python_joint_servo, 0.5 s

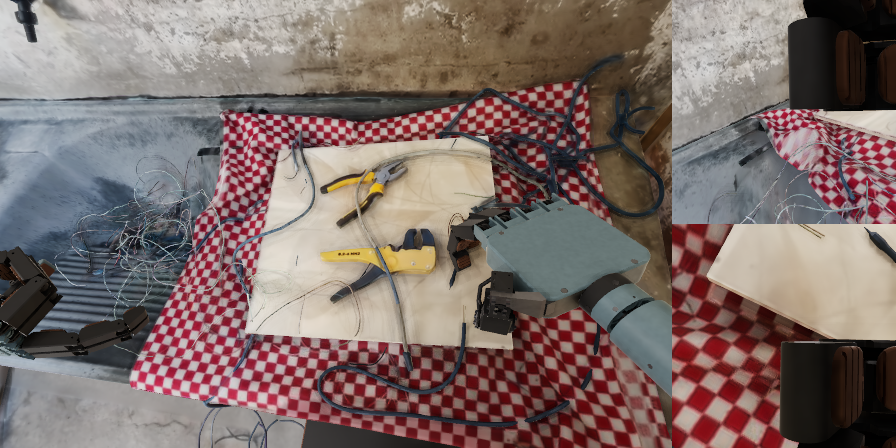R joints 3 97 -41 -89 7 53 128, 416 -103 146, -39 1 -92, -92 -8 39, 81, tips -75 -64 115, -92 -148 119, -79 -181 111, -14 -81 61, 5 -92 53. L joints -93 -51 -126 80 -104 -131 -16, 362 428 205, 93 2 -35, 2 -100 -2, 147, tips -81 47 121, -118 210 87, -92 222 82, -12 82 61, 8 92 53. Camera 292 -9 604, 39 21 -90, 16 -97 -16
right.servo_j([0.046, 1.686, -0.710, -1.560, 0.117, 0.931, 2.231])
right.gripper.move(0.081)
right.move_thumb(-0.075, -0.064, 0.115)
right.move_index(-0.092, -0.148, 0.119)
right.move_middle(-0.079, -0.181, 0.111)
right.move_ring(-0.014, -0.081, 0.061)
right.move_little(0.005, -0.092, 0.053)
left.servo_j([-1.624, -0.887, -2.203, 1.392, -1.812, -2.285, -0.280])
left.gripper.move(0.147)
left.move_thumb(-0.081, 0.047, 0.121)
left.move_index(-0.118, 0.210, 0.087)
left.move_middle(-0.092, 0.222, 0.082)
left.move_ring(-0.012, 0.082, 0.061)
left.move_little(0.008, 0.092, 0.053)

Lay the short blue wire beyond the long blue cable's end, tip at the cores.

right.servo_j([0.059, 1.679, -0.717, -1.582, 0.112, 0.918, 2.226])
right.gripper.move(0.080)
right.move_index(-0.093, -0.149, 0.119)
right.move_middle(-0.073, -0.170, 0.115)
right.move_ring(-0.014, -0.082, 0.062)
